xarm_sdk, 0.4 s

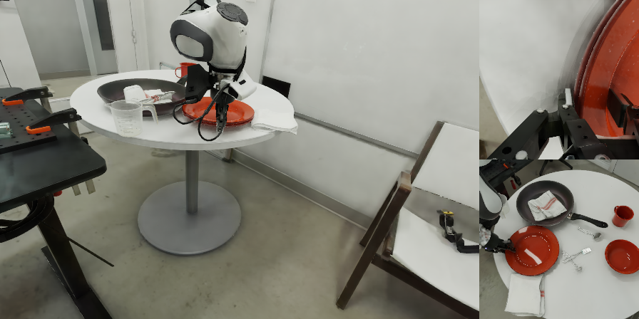R 561 -270 20, 25 28 -93, 64 67 37, 40. Camera 29 -756 340, 69 50 -53, 64 -76 11
arm.set_servo_cartesian([560.8, -270.4, 20.5, 158.0, -0.5, 136.5])
arm.set_gripper_position(383)

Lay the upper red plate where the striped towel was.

arm.set_servo_cartesian([560.3, -271.3, 19.3, 158.3, 0.1, 136.3])
arm.set_gripper_position(0)
